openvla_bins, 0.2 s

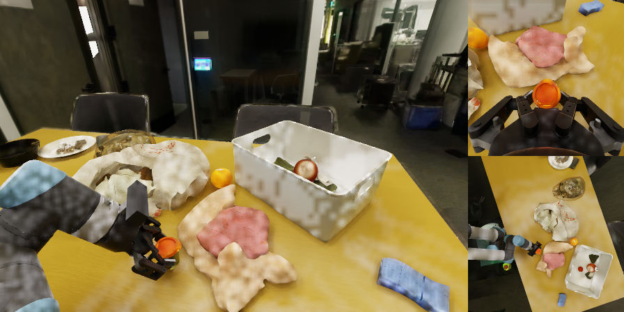R -141 210 500, 56 60 57, 34 46 -82, 45. Camera 470, -3 -88 -48

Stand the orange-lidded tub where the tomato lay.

128 129 128 128 128 128 16
